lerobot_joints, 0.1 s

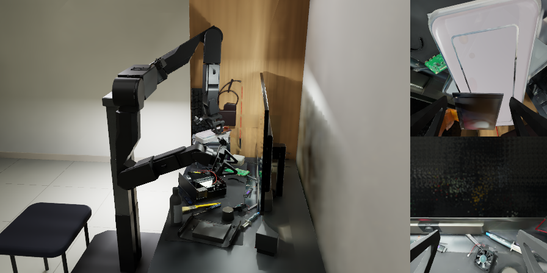R joints 1 5 0 -113 -6 -1 42, 448 -218 209, 94 3 -35, 2 -100 -3, 99. L joints -60 -168 6 122 25 -10 -18, 331 236 210, 18 11 -98, -51 86 0, 82. Camera 477 -1704 884, -10 93 -34, 99 10 0
{"right_j1.pos": 0.9, "right_j2.pos": 4.6, "right_j3.pos": -0.5, "right_j4.pos": -112.8, "right_j5.pos": -6.4, "right_j6.pos": -0.9, "right_j7.pos": 42.4, "right_grip.pos": 99, "left_j1.pos": -60.3, "left_j2.pos": -168.4, "left_j3.pos": 6.3, "left_j4.pos": 121.7, "left_j5.pos": 24.8, "left_j6.pos": -9.7, "left_j7.pos": -18.4, "left_grip.pos": 82}

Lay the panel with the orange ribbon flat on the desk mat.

{"right_j1.pos": 0.7, "right_j2.pos": 4.4, "right_j3.pos": -0.3, "right_j4.pos": -112.6, "right_j5.pos": -6.1, "right_j6.pos": -1.0, "right_j7.pos": 42.4, "right_grip.pos": 99, "left_j1.pos": -60.3, "left_j2.pos": -168.3, "left_j3.pos": 6.4, "left_j4.pos": 121.6, "left_j5.pos": 24.8, "left_j6.pos": -9.9, "left_j7.pos": -18.4, "left_grip.pos": 50}
